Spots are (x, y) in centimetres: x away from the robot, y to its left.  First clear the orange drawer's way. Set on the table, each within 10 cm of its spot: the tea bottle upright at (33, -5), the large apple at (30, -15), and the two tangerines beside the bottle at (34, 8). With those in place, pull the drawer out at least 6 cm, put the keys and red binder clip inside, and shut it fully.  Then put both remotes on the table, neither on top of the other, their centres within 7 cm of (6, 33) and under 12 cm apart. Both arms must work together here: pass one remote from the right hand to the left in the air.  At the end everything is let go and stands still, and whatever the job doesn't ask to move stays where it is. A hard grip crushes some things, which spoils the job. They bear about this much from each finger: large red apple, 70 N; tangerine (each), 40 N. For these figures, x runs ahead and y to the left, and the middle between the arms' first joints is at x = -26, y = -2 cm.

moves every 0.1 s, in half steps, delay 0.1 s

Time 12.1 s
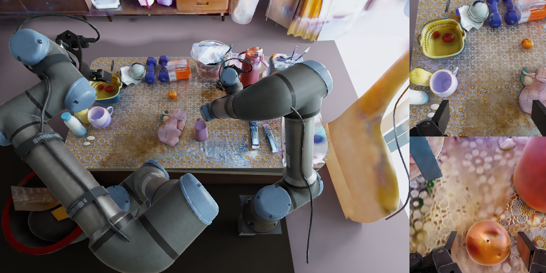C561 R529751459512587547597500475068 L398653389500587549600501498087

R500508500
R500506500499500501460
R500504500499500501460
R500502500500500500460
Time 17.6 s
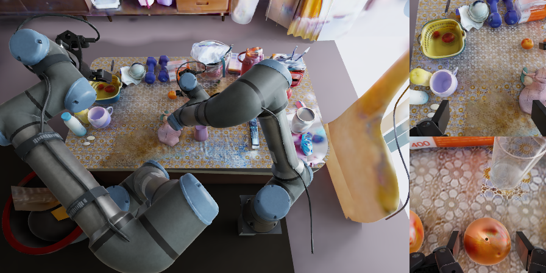C561 R472752454496588548600500509065 L398653389500587549600501498087

R500484494
R502468490
R506436480499500501519
R510416479499502501519
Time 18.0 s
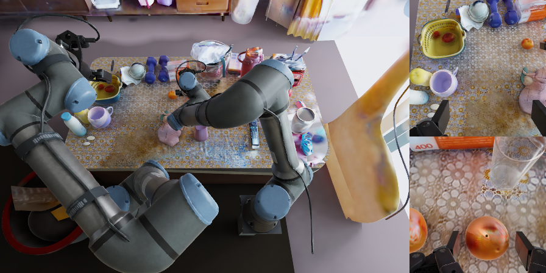C561 R472749453496588548600499509065 L398653389500587549600501498087

R524400485496506501518
R535398493494512500506
R545396503494516500500
R547396505494516500500
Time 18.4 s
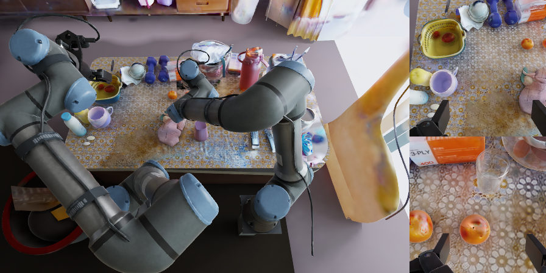C561 R477732451498589545600500505084 L398653389500587549600501498087

R548402506494514500500
R544408505493514501500
R532430505496510501500
R523448503497508500500
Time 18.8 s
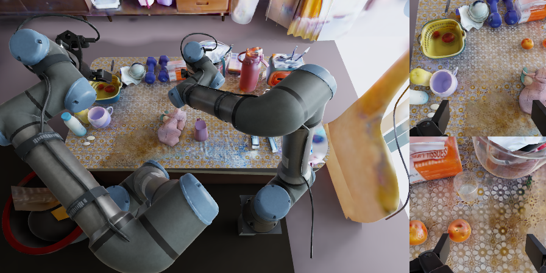C561 R485715451502591542600500496084 L398653389500587549600501498087

R513474502
R507486502
R501496501
R501496501
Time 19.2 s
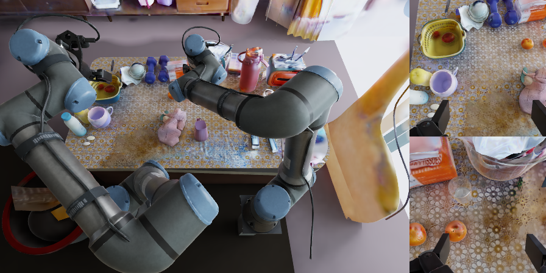C561 R487711452503591541600500493084 L398653389500587549600501498087

R501496501
hold
R544492496
R653478476497504500500
R784468436494506500500
R721476443494506500500
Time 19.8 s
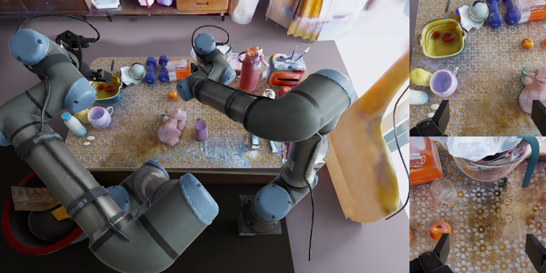C561 R504708449504592540600500492084 L398653389500587549600501498087

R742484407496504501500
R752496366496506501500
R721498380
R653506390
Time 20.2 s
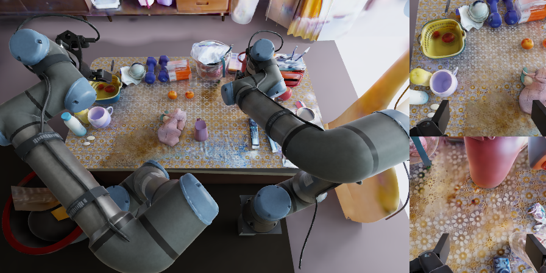C561 R551705430505593537599500488084 L398653389500587549600501498087

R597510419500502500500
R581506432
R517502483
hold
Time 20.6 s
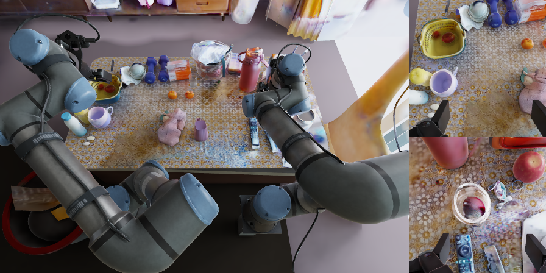C561 R569706417505593537599500486084 L398653389500587549600501498087

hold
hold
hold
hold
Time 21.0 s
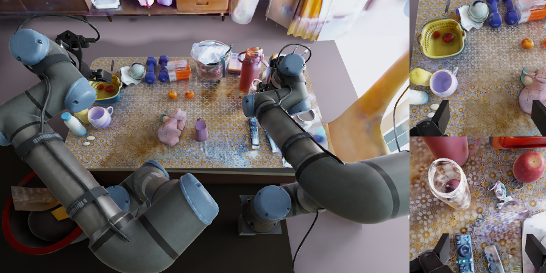C561 R569706417505593537599500486084 L398653389500587549600501498087

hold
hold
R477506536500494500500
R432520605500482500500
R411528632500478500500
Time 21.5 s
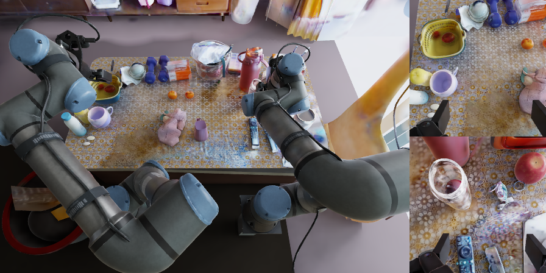C561 R567707421504593537599500488084 L398653389500587549600501498087

R438522586500486500500
R480508525
hold
hold
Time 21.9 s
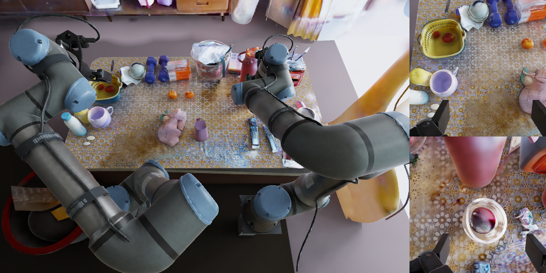C561 R557710434502593537600500496084 L398653389500587549600501498087

hold
R499508504
R498520510
R498530513
R500534511
R500528508
